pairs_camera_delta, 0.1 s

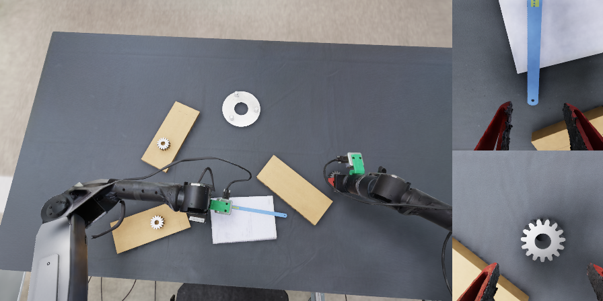R 366 99 808, -2 0 100, 100 2 2, 69. L -75 165 803, -1 24 97, -17 96 -23, 40. Camera 872, -1 -24 -97

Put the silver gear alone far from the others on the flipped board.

R: position x=+0 y=-7 z=+1 rotation rx=+0.9 ry=+1.5 rz=-0.3 grip=+2 | L: position x=+0 y=+0 z=+0
